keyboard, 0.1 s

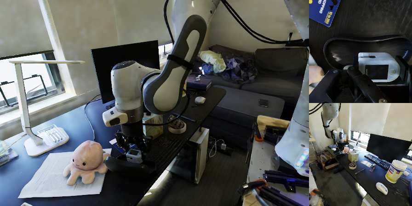R -92 450 469, 0 100 -1, 94 -1 -33, 60. Camera 519, -2 44 90, 100 5 0

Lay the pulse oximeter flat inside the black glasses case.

> f3 x40
